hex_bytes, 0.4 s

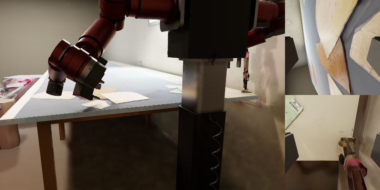R 592 104 1376, 4 100 -1, 93 -3 36, 78. L -227 202 1064, 39 47 79, -21 88 -42, 78. Camera 273, 0 21 98, 100 0 0

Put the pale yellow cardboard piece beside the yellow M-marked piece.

8008008008008008000408018277ED80080080000B
